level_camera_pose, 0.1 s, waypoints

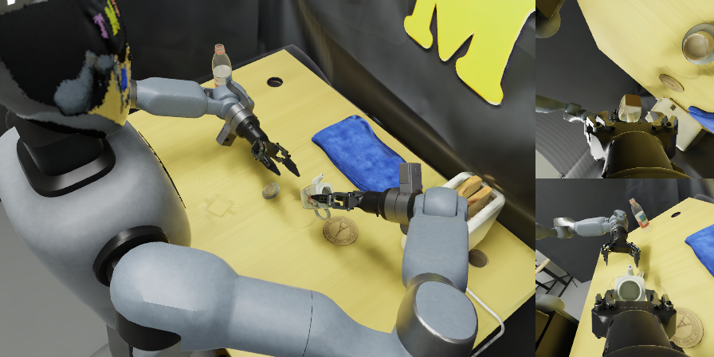R 127 863 671, -70 50 51, 72 52 47, 62. L 49 869 746, 58 11 -81, 58 65 50, 88. Camera 1026, 0 76 65, 100 1 0
R532716418430550551572552547062 L512717436558511419558565550088

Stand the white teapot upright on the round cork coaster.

R536718418434558548575547547021 L511718438558519421552566554081
